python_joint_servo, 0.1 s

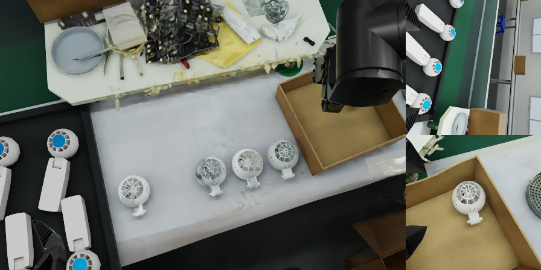R joints 34 -128 -23 -121 75 -62 21, 369 -406 97, 20 -31 -93, -69 62 -36, 70. L joints 3 7 8 -156 15 77 -3, 474 224 200, 94 -14 -30, -14 -99 2, 94. Camera 233 21 889, 24 -19 -95, -61 -79 0
right.servo_j([0.596, -2.234, -0.399, -2.112, 1.304, -1.079, 0.365])
right.gripper.move(0.070)
left.servo_j([0.045, 0.129, 0.147, -2.726, 0.265, 1.337, -0.044])
left.gripper.move(0.094)

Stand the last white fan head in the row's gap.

right.servo_j([0.554, -2.166, -0.347, -2.097, 1.184, -1.072, 0.525])
